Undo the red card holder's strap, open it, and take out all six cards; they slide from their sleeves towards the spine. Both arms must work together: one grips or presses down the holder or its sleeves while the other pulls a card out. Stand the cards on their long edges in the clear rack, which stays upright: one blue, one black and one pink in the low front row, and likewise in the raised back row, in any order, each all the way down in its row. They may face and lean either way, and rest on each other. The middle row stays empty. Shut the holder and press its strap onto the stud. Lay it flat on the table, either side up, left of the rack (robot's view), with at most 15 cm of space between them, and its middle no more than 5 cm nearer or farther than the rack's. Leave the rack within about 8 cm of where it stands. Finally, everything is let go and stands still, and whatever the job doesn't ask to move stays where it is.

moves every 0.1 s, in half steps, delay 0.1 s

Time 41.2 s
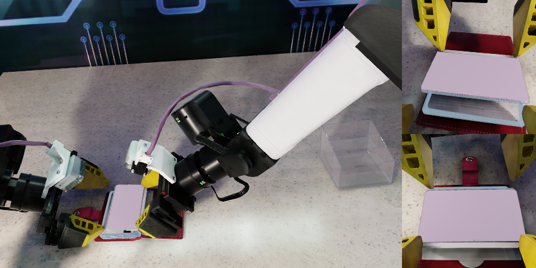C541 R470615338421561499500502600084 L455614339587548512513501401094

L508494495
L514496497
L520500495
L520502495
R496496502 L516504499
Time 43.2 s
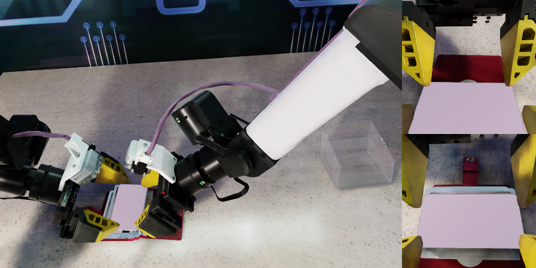C541 R470614338421561499500501600084 L463611338590544501501501400094

L492518503496502506500
L492518503496502506500
L492518503496502506500
L492516502498500506500
L492512500
L494508500
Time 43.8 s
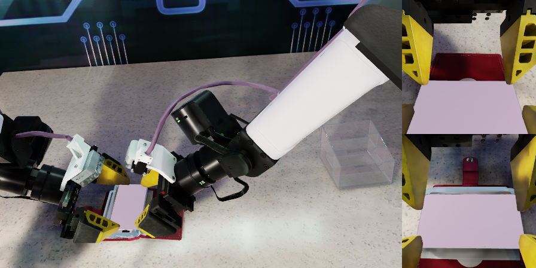C541 R470614338421561499500501600084 L463612338590544499499500400094

L494508500
L496506502
L496504502
hold
hold
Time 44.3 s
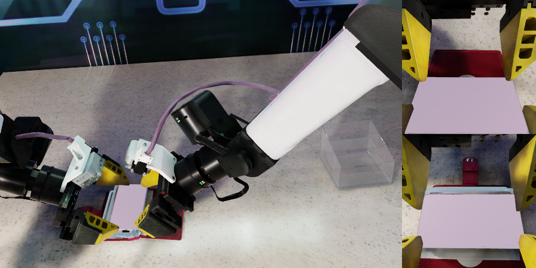C541 R470614338421561499500501600084 L463613338589547499499499400094

hold
L500500502500500500495
L500500502500500500495
L500500502500500500494
L500498502500500500494
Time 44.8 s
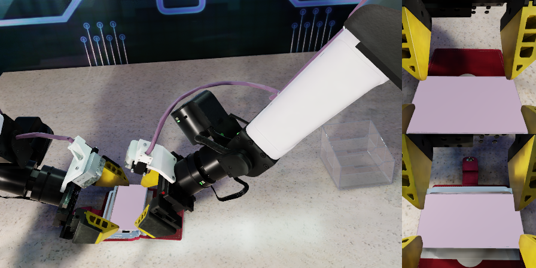C541 R470614338421561499500501600084 L463613338588547499499499400091

L500498500500500500495
L500498500500500500495
L500498500500500500507
hold
hold
